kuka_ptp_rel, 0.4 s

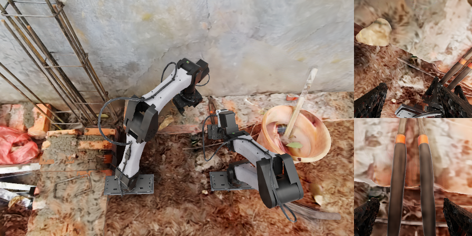R joints 13 62 16 -8 4 5, 248 -188 14, 58 5 -81, 10 -100 1, 85. L joints -41 120 114 -85 3 -71, 292 -35 135, -6 -2 -100, 49 -87 -1, 66. Camera -177 32 948, 46 -2 -89, -4 -100 0

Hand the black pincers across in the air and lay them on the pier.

R: PTP_REL {A1 -0.26, A2 1.11, A3 -0.43, A4 1.58, A5 -0.36, A6 -0.08}
R: GRIP(85.7)
L: GRIP(66.3)
